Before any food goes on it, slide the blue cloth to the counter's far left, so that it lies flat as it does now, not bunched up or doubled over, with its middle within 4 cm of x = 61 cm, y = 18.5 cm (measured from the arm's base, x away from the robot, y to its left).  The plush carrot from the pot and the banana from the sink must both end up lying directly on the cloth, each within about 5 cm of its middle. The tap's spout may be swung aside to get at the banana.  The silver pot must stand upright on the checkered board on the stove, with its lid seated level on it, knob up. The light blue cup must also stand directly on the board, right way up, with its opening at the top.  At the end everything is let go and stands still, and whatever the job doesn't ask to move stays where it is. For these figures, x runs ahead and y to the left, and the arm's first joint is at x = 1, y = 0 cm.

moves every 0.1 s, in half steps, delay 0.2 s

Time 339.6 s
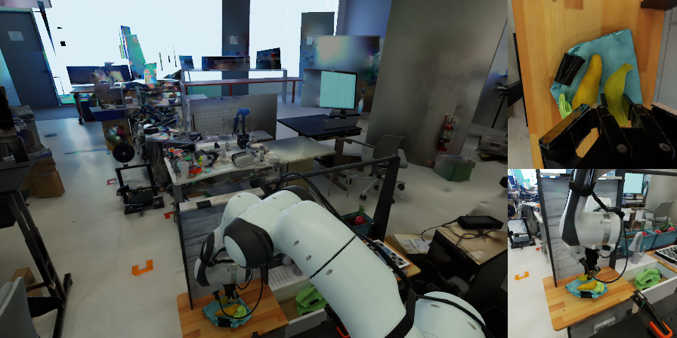C525 R473738438491600504458493591024e509588365

R477516512
R477510512
R478506511
R478506511
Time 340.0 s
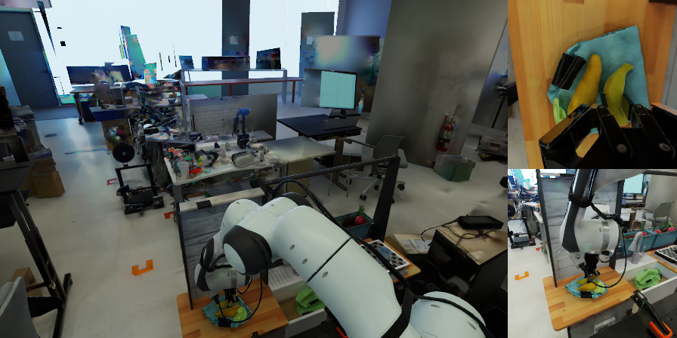C525 R472741438492600504458493591024e508592365

R480506510
R483508506
R488506504
R493504499
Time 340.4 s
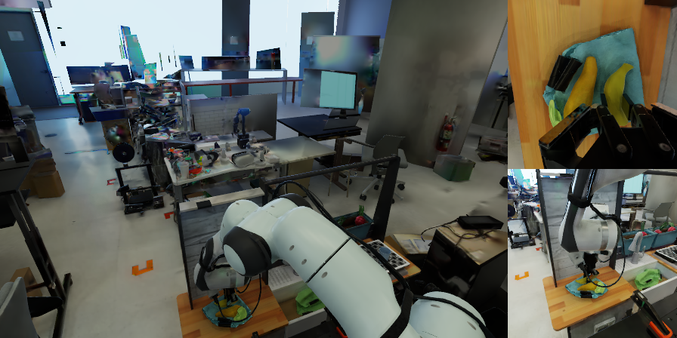C525 R471741440491599505458492590024e508593365

R495502498
hold
hold
R503498496
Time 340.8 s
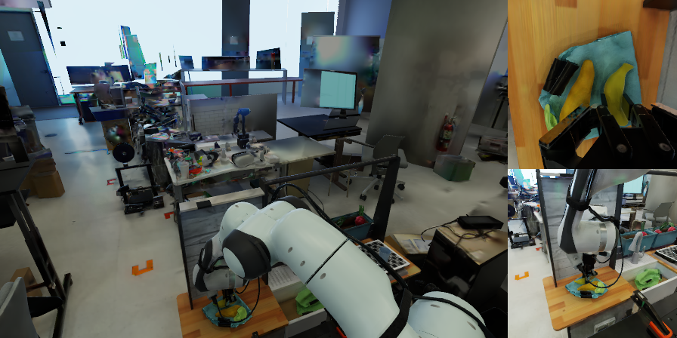C525 R469742440491599505457491590024e508594365

R504498498
R504498498
R504498498
R503498496
R501498497
hold
